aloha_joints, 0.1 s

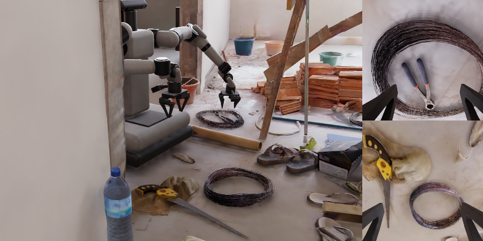R joints -34 66 -31 -125 -20 -53 -91, 356 -175 332, -1 1 -100, 0 100 1, 89. L joints -1 96 -31 -90 19 17 -46, 231 587 128, -10 4 -99, -74 -67 5, 75. Camera 1239 -1474 866, -52 79 -34, 84 55 0
[-0.016, 1.681, -0.533, -1.563, 0.335, 0.298, -0.808, 0.83, -0.599, 1.155, -0.547, -2.179, -0.357, -0.917, -1.587, 0.99]

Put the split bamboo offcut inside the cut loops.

[-0.086, 1.725, -0.518, -1.715, 0.245, 0.339, -0.924, 0.85, -0.605, 1.151, -0.550, -2.181, -0.351, -0.911, -1.593, 0.99]
